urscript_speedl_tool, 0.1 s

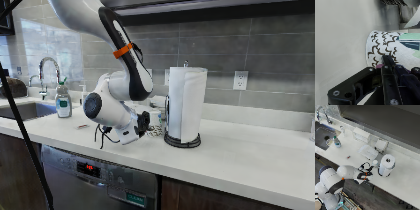R -36 268 672, 41 50 77, 40 -85 34, 3. Camera 312, 1 22 97, 100 -3 0

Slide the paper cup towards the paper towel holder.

speedl(in_tool([0.000, 0.065, 0.112, 0.00, 0.00, 0.00]), a=5)
rq_move(203)
